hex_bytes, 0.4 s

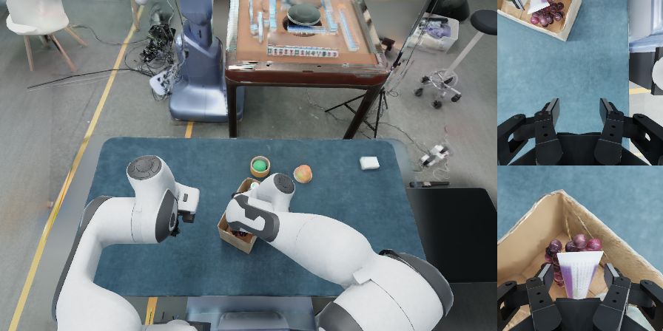R -4 1000 350, -37 93 2, -24 -12 96, 61. L -195 829 274, 2 100 -2, -8 -2 -100, 49. Camera 1136, 2 87 50, 100 -3 0

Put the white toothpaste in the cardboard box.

81F8057168008008004998008008008008008006C8
